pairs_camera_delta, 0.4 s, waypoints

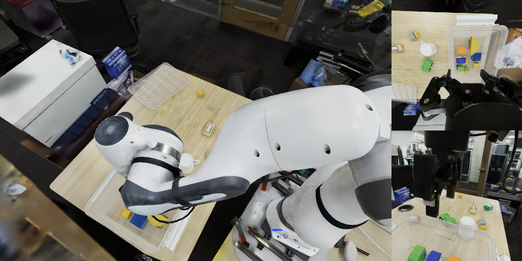R -172 171 702, -2 50 86, -48 75 -45, 87. Camera 939, 0 -51 -86

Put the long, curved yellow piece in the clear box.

position x=-4 y=-2 z=+7 rotation rx=-0.2 ry=+0.2 rz=-1.9 grip=+1
